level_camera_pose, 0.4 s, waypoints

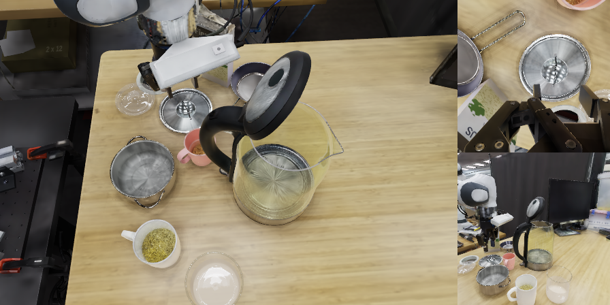R -95 538 422, -1 100 4, -89 1 -45, 53. Camera 623, 0 89 45, 100 0 0
R476635355499600504411501455053

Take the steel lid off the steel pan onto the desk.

R476629355498600503411500455053
